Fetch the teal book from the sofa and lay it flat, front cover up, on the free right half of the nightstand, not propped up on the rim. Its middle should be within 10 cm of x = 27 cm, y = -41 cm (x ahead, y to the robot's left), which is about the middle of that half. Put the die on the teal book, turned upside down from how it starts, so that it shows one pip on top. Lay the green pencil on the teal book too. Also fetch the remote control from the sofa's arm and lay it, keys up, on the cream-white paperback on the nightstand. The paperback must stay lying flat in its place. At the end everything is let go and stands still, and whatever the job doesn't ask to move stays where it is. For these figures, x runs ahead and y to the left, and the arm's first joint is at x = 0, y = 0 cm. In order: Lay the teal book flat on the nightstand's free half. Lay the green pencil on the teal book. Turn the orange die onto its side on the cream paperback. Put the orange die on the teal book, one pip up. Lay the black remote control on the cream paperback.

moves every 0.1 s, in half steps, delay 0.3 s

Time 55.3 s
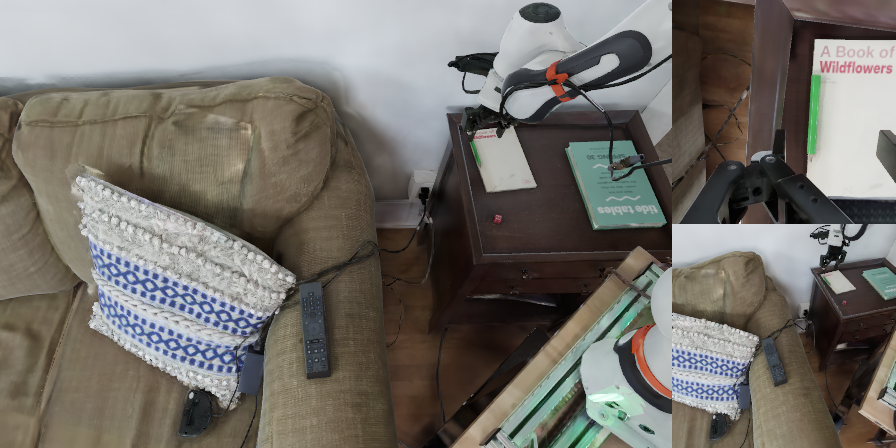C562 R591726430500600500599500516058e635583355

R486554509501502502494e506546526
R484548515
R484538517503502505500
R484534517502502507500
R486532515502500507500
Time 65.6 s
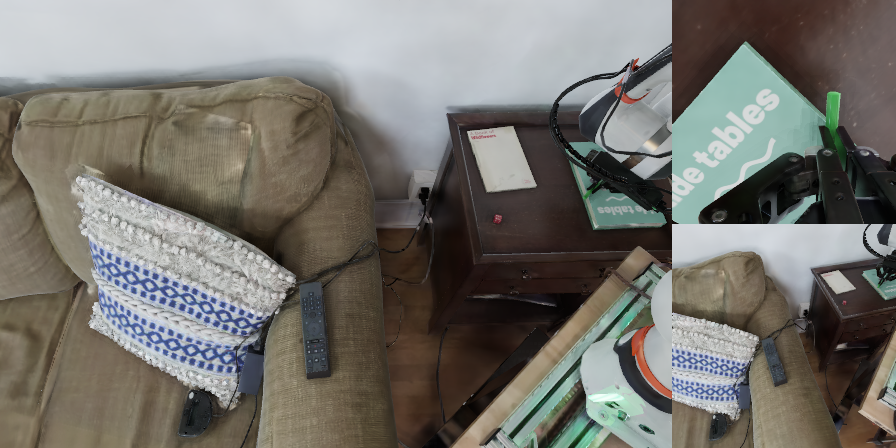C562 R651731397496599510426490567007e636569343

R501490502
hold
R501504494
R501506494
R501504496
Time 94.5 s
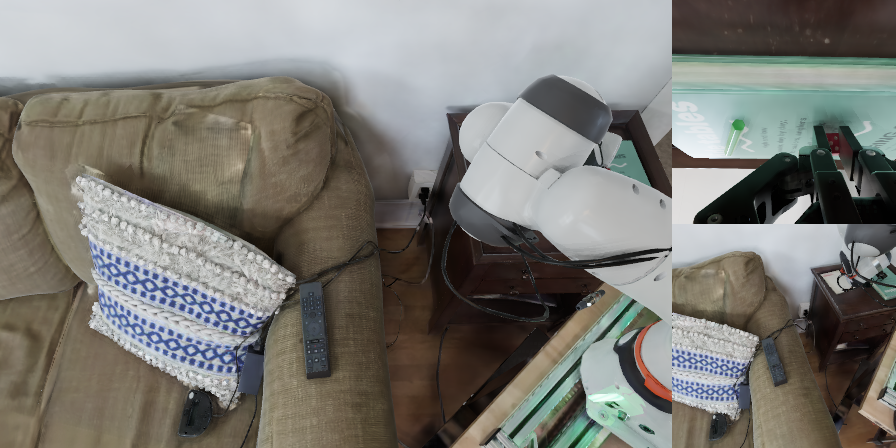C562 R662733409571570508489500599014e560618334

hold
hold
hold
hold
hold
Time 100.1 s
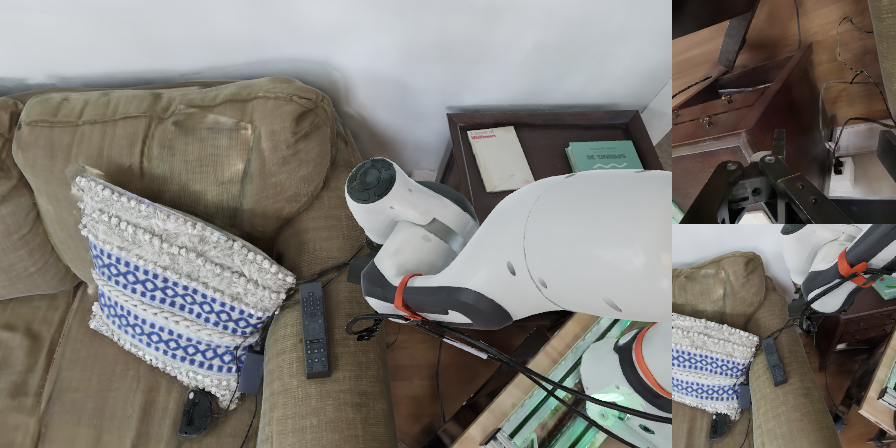C562 R536708337529595509408525530068e578563273

R410498456493482504500
R410500456493482504500
R412504456493482504500
R410506456493482504500
R408510453493482504500
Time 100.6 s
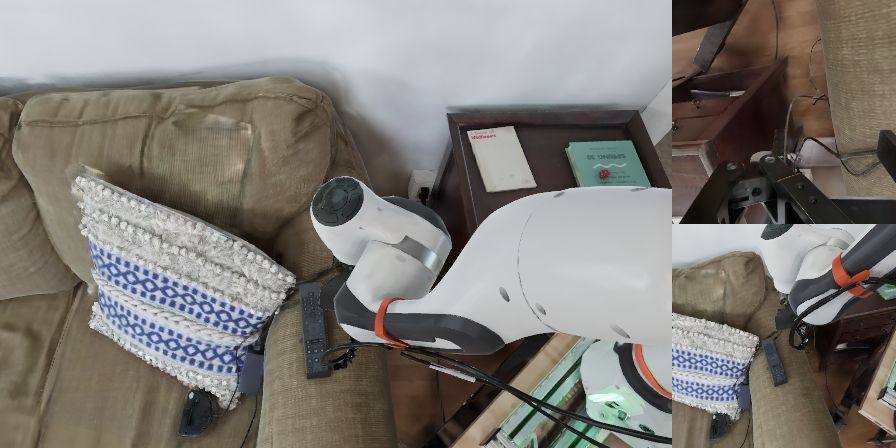C562 R521706329523597510403522515068e577563272

R412512456493484504500
R414516457493484502500
R421520461496486501500
R430522465496488501500
R440524469496492499500e463536493
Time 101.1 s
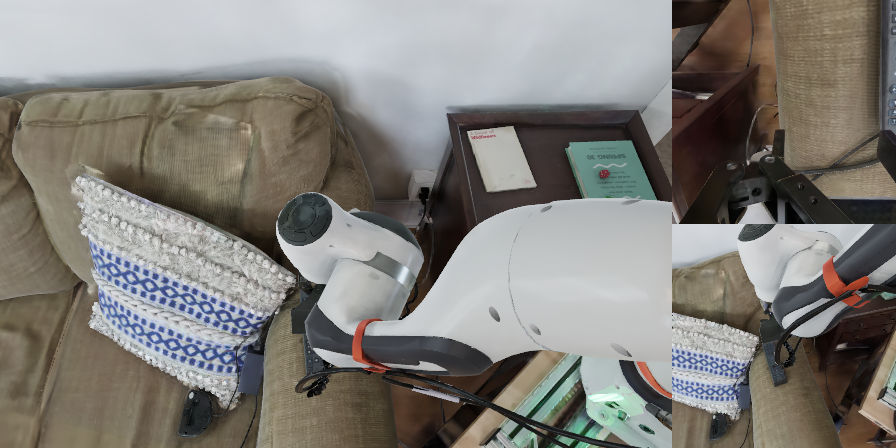C562 R505704320516598509401516500068e576565271

R451526474496494499500e464534496
R460524480496496499500
R466522486497496497500
R471522485
R473522485497498497500
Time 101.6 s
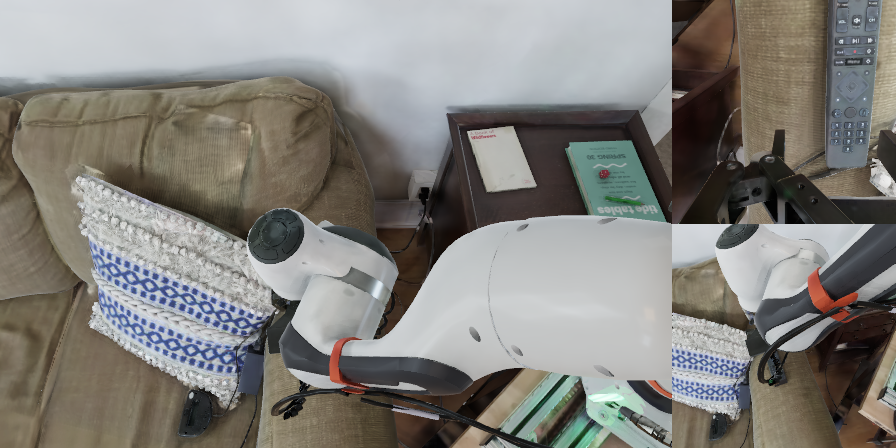C562 R495704315513599508401513492068e573567271

R475524484
R477524482497498497500
R479526483
R485526486
R488526489
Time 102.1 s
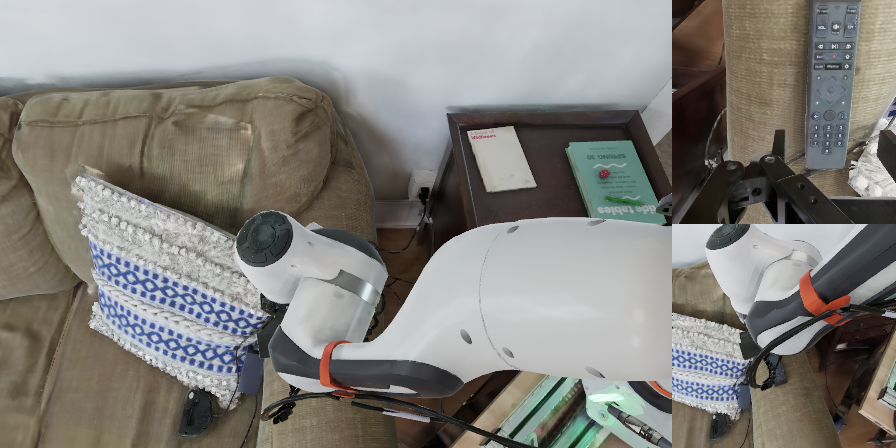C562 R491704313511599508401512488068e572568271

R492526490497502495500
R494526490497502495500
R494526490497502495500
R494526490497504495500
R494522492
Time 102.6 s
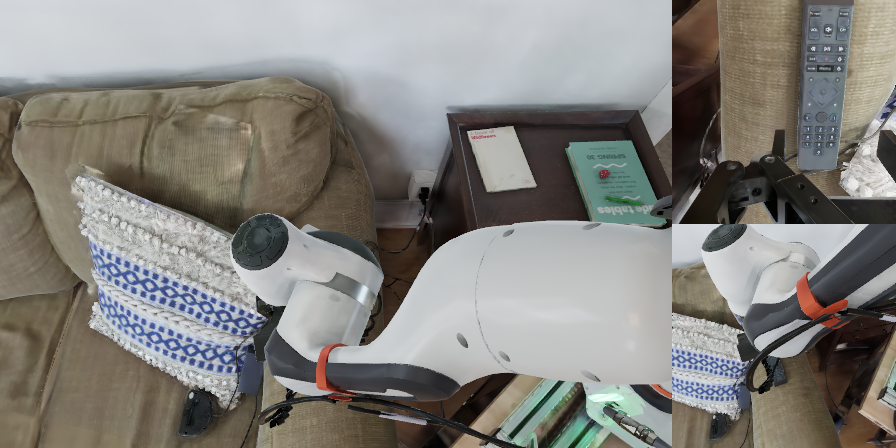C562 R490704313511599508402512487068e571569271

R493518496
R496510499
R498502500
R500496500
R500492498
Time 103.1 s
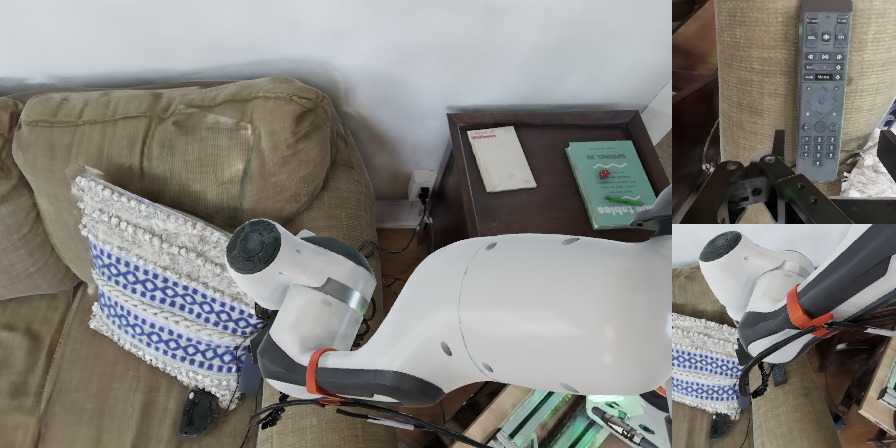C562 R489708312513599507402514488068e569571270

R502492499
R504494499
R505494497
R505494497
R505494497
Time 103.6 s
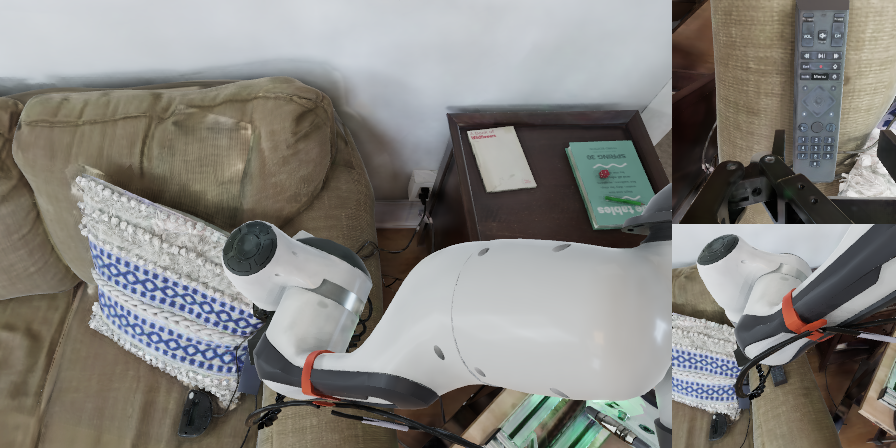C562 R489708312513599507402514488068e568572269

R505494497
R505496497
R506498499
R506500499
R506500501
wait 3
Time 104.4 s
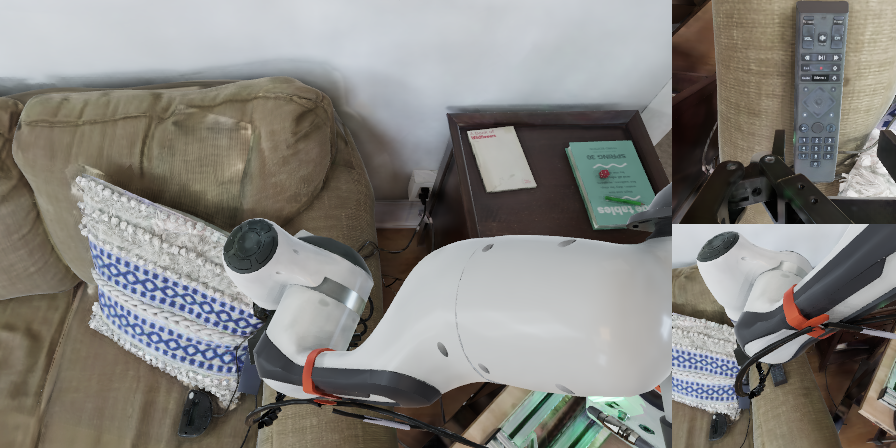C562 R489707311513599506402514488068e569571270

hold
R502522500
R504544499
R504566499500498500500
R500578500
R497580505
R494572509502500500500
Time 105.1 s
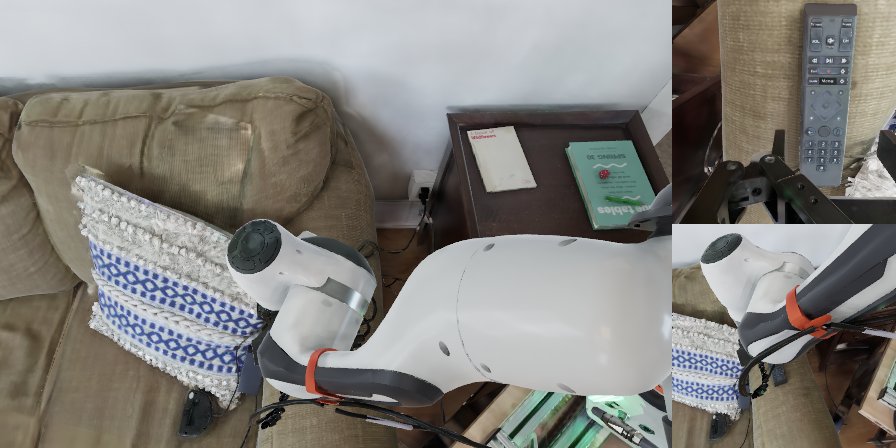C562 R491709310514599505402515488068e568572270

R492562508
R486546507
R484538508
R482534508
R480536507
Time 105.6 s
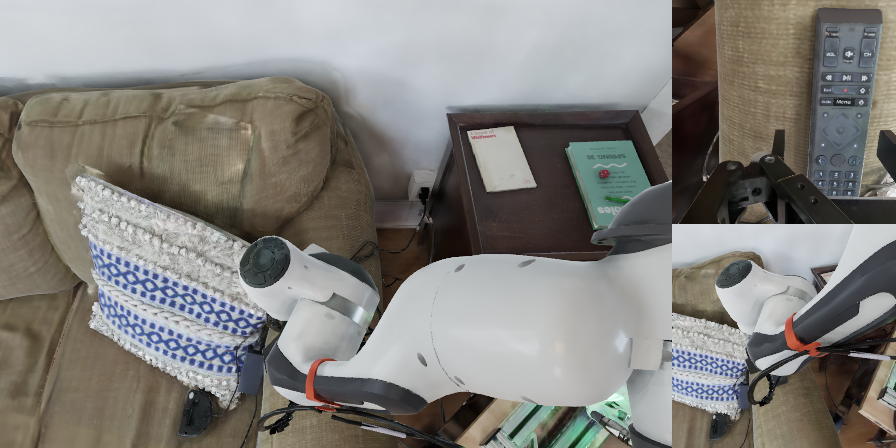C562 R494719310515599505402516487068e565576269

R482538508
R482540508
R482540508
R480534507
R480530507
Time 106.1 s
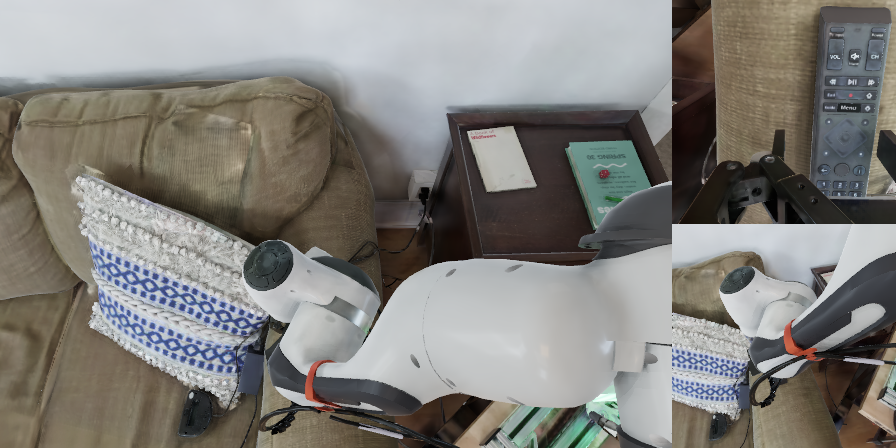C562 R494721310515599505402516487068e564577269

R480524507
R480522506
R480520506
R480520506
R484520506
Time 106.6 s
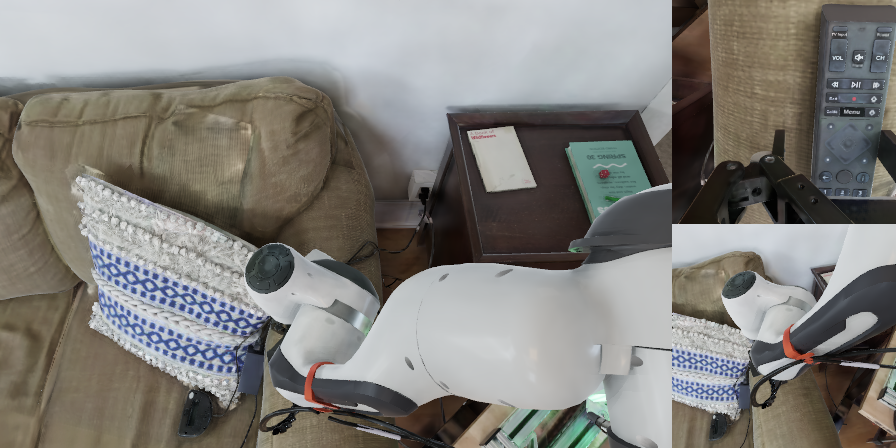C562 R494723311515599505402516487068e562579269

R488516505
R493510502
R496502501
hold
R500494498
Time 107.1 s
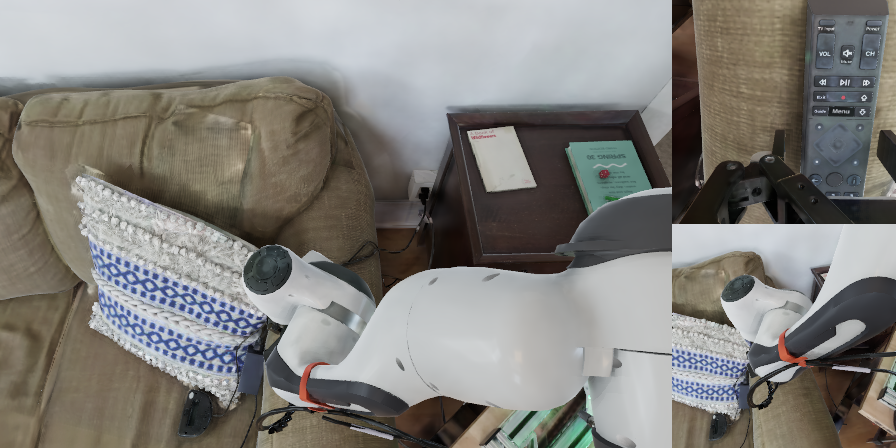C562 R492726312514599506402515488068e561581269

R502494499
R504496499
R504496499
R504496499
R504496499
R504496499
R504496499
R504494499498502500460
R505494497498502500460
R505494497498500500460
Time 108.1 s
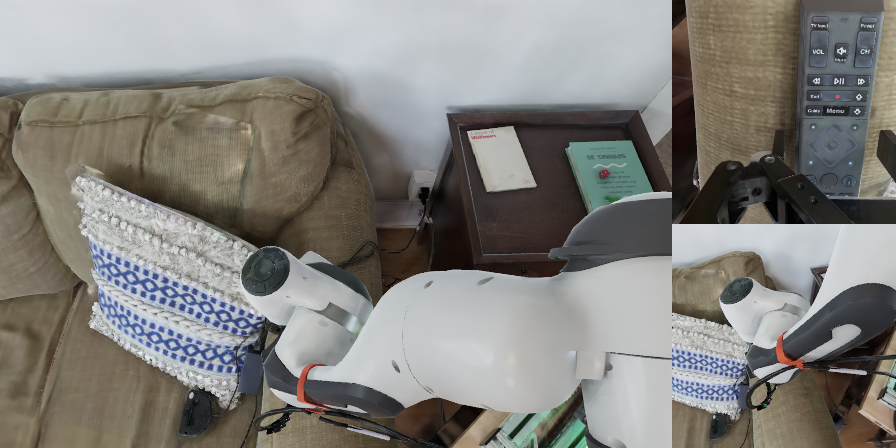C562 R491727312514599506402515487068e560582269

R505496497498500500460
R506474501498500500460
R505452503498500500460
R521438524498500500460
R542432541
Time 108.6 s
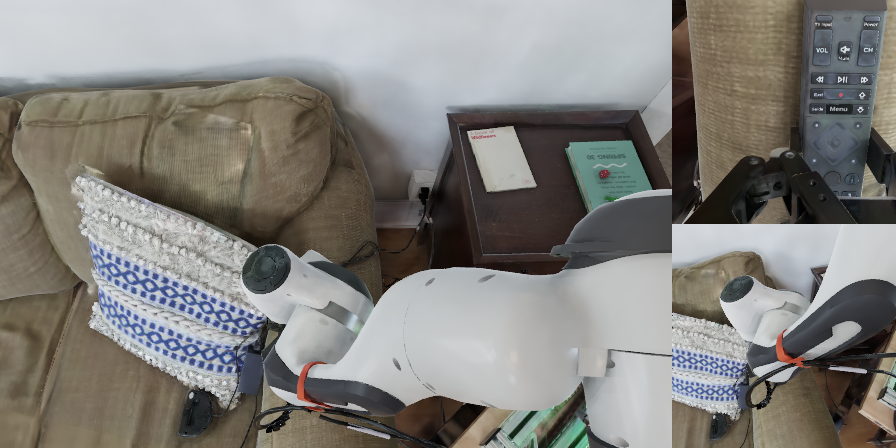C562 R492726312514599506402514488047e561580270

R558438551
R572456560500496498490
R578472562
R577484566500496500490
R574488571
